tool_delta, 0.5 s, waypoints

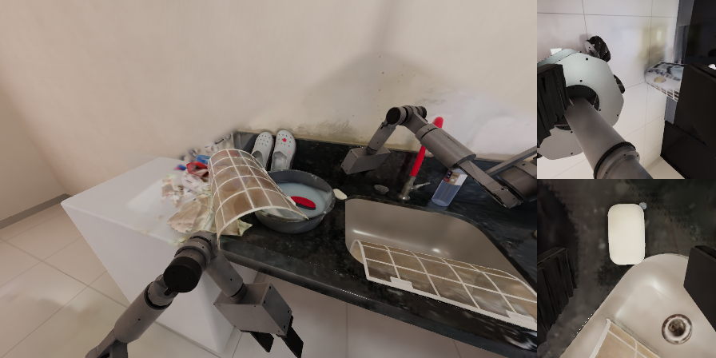R 339 376 647, -10 93 35, 95 -2 32, 72. L 34 519 167, 54 81 -23, 75 -59 -29, 72. Base. Camera 477, 0 50 87, 100 -1 0

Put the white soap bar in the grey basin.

R516498527501504500501 L500500500500500500500
